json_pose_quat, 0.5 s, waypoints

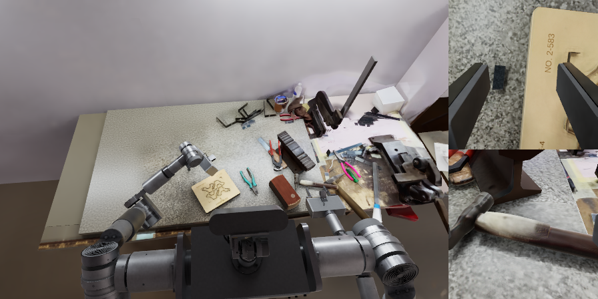R 360 -416 85, 91 1 -41, 2 -100 2, 80. L 524 94 87, 15 -32 -94, -84 -54 5, 37. Camera -95 45 1246, 53 -2 -85, -7 -100 -2
{"right": {"position": [0.360, -0.416, 0.085], "rotation": [0.004, 0.838, 0.014, 0.545], "gripper": 0.080}, "left": {"position": [0.524, 0.094, 0.087], "rotation": [0.106, 0.867, -0.466, 0.144], "gripper": 0.037}}

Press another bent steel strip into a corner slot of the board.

{"right": {"position": [0.362, -0.417, 0.087]}, "left": {"position": [0.512, 0.160, 0.039], "rotation": [0.171, 0.806, -0.495, 0.276], "gripper": 0.036}}
